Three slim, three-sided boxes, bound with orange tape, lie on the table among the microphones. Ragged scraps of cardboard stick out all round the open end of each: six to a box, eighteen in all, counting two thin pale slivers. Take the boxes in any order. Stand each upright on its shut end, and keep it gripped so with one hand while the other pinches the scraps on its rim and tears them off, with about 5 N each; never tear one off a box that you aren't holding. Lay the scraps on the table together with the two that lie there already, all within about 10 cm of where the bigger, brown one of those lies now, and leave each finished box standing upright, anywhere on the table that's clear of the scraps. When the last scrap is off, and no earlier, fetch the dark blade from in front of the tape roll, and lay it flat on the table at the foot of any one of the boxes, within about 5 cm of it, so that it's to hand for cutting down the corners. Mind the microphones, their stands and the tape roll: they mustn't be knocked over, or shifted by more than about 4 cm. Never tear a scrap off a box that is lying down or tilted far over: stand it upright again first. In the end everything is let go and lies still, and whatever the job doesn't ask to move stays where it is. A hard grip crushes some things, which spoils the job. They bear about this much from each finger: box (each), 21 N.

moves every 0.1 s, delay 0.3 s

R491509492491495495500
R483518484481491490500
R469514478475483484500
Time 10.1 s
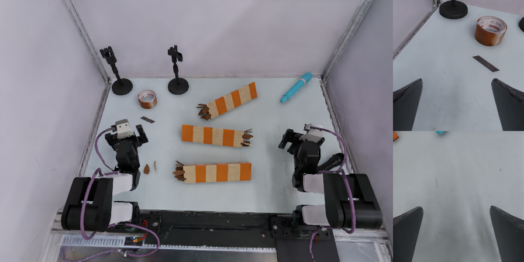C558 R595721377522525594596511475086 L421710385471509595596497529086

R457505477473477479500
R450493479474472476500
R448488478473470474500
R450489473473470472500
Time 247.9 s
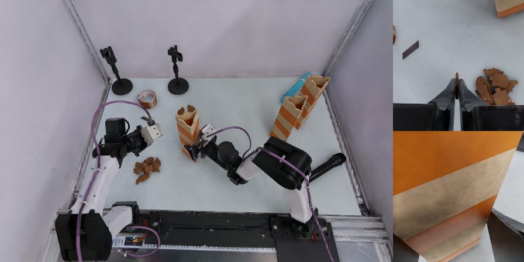C558 R486717375427504568568500573073 L446710368549564559548536420002

R503511498498500497500 L499535495503503500499
R503511498498500497500 L502518501504504499499
R503511498498500497500 L504506504504504499499
R503511498498500497500 L504499505505504498499
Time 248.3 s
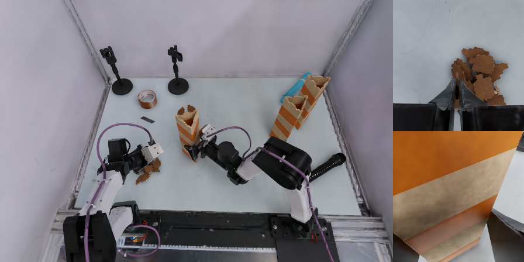C558 R486717375427504568568500573073 L441729359546568557549534420002

R503510498498500497500 L504500503503504498499
R503510498498500497500 L505501502502504498499
R503511498498500497500 L505501501502504498499
R503511498498500497500 L505501500502504498499
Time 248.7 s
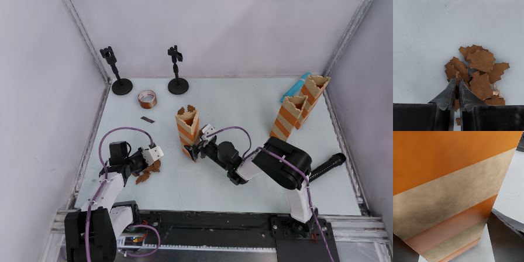C558 R486717375427504568568500573073 L441732360545568558549536421002

R503511498498500497500 L504500500502503498499
R503510498498500497500 L503500500
R503510498498500497500 L502499500
R503511498498500497500
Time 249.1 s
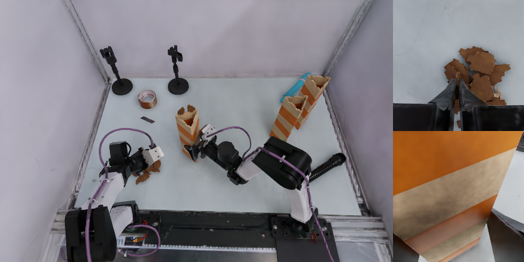C558 R486717375427504568568500573073 L442732360547566558548537420002

R503511498498500497500
R503511498498500497500
R503511498498500497500
R503511498498500497500
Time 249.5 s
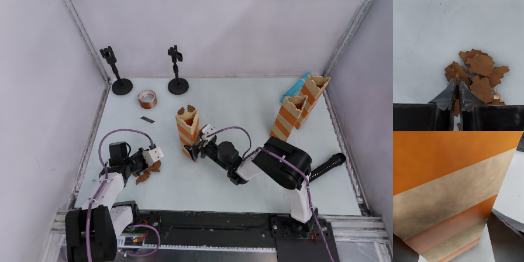C558 R486717375427504568568500573073 L442732360549565558547537420002

R503511498498500497500 L499501499499499500525
R503511498498500497500 L500501499499499500525
R503511498498500497500 L500501500499499500521
R503511498498500497500 L499501500
R503511498498500497500
R503510498498500497500
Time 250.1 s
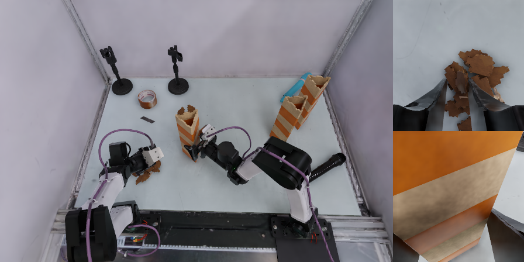C558 R486717375427504568568500573073 L442732360549565558547537420026

R503511498498500497500
R503511498498500497500 L502488493494500499528
R503510498498500497500 L504475487489501498528
R503511498498500497500 L510446491487504496520
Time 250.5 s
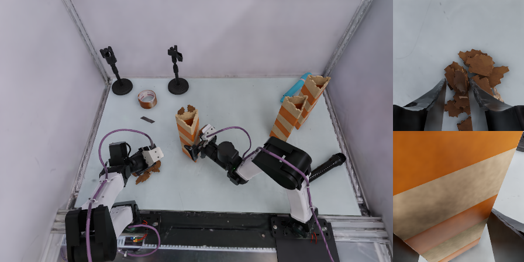C558 R486717375427504568568500573073 L442732360549565558547537420026

R503511498498500497500 L515424497487506494500
R503510498498500497500 L522414499484509492500
R503511498498500497500 L529417495480512489500
R503511498498500497500 L535422491476513486500
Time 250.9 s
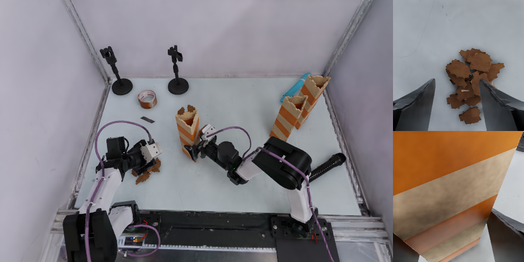C558 R486717375427504568568500573073 L442722361549568554547532418053

R503510498498500497500 L538423488474514485500
R503510498498500497500 L539426487475513484500
R503511497498500497500 L539425488478511484500
R503511498498500497500 L537433492482509485500
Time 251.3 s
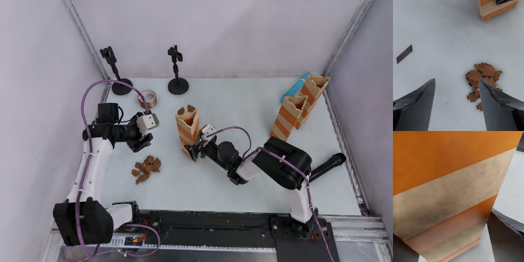C558 R486717375427504568568500573073 L449691368560569540540517410053

R503511498498500497500 L537438496486507486500
R503511498498500497500 L543464506491504490500
R503511498498500497500 L548488515495501494500
R503511498498500497500 L551506511496500497500
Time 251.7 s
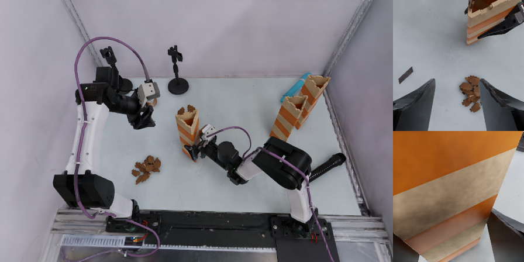C558 R486717375427504568568500573073 L457670373569566528534505406053

R503511498498500497500 L547509514501499498500
R503510498498500497500 L537512513502498499500
R503511498498500497500 L531512512502498499500
R503511498498500497500 L523505507503500499500
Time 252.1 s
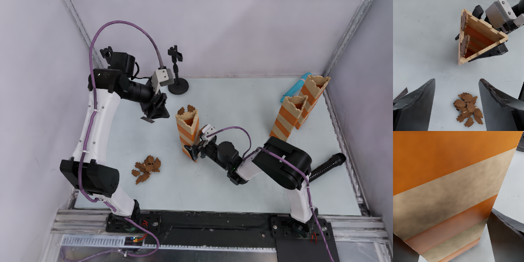C558 R486717375427504568568500573073 L473666376574564521529497404053

R503511498498500497500 L519499502503502499500
R503511498498500497500 L512496501503502499500
R503510498498500497500 L507497500
R503511498498500497500 L504498501
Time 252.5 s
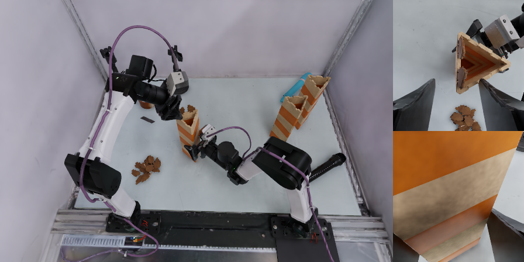C558 R486717375427504568568500573073 L481670377574564520529496404053

R503511498498500497500 L503498501
R503511498498500497500 L503498501
R503511498498500497500 L503498500
R503511498498500497500 L503499500
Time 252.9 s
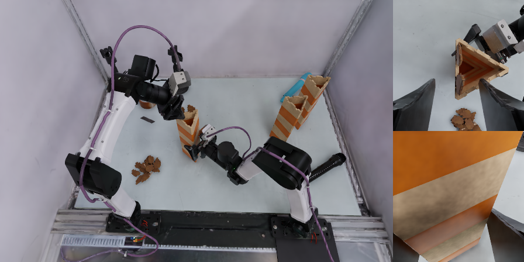C558 R486717375427504568568500573073 L482670377575563520529497404053

R503511498498500497500 L503499500
R503510498498500497500
R503511498498500497500
R503510498498500497500
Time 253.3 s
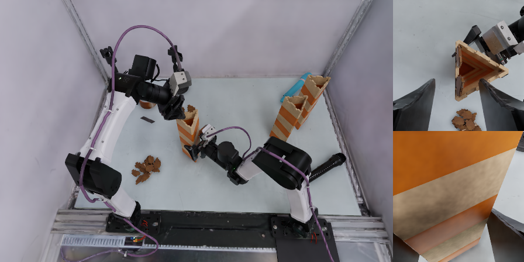C558 R486717375427504568568500573073 L483669377575563520528498404053

R503511498498500497500
R503511498498500497500
R503511498498500497500 L499500499500500500460
R503510498498500497500 L500500499500500500460
R503511498498500497500 L500499499500500500460
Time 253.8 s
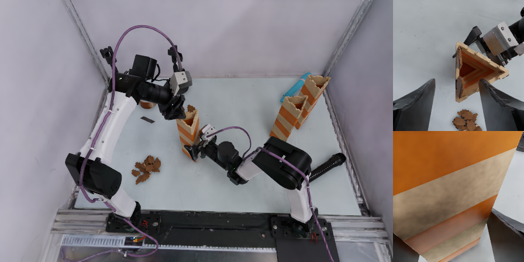C558 R486717375427504568568500573073 L483669377575563521528498404053

R503511497498500497500 L500499500500500500484
R503511497498500497500 L499499500500500500491
R503510498498500497500
R503510498498500497500
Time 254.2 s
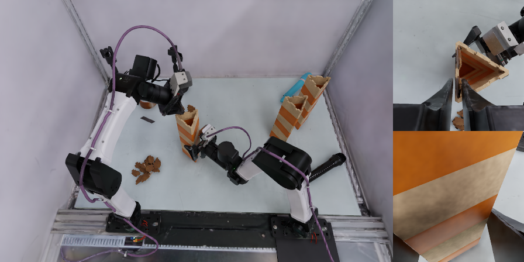C558 R486717375427504568568500573073 L483670377575563520528498404005

R503510498498500497500
R503511498498500497500 L497497507500486500499
R503510498498500497500 L494495514501471500499
R503510498498500497500 L492494513501456500499
R503510497498500497500 L489492512501447500499
